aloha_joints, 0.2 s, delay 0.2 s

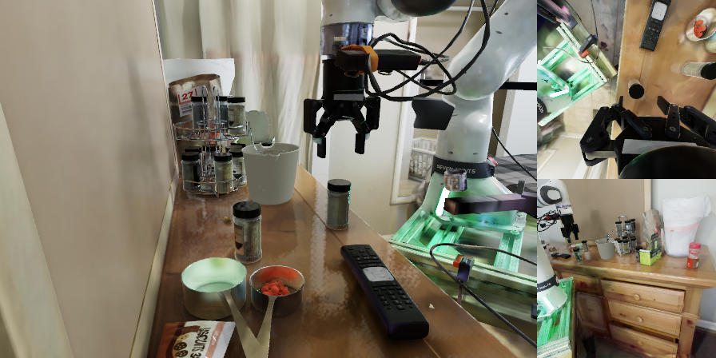R joints 14 -37 54 -152 34 122 76, 355 -147 146, 0 0 -100, 83 -56 0, 75. Camera 946 125 291, -77 -57 -29, -59 81 -1
[0.237, -0.639, 0.942, -2.655, 0.599, 2.132, 1.318, 0.86]

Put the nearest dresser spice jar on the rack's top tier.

[0.210, -0.590, 1.006, -2.691, 0.623, 2.225, 1.313, 0.86]
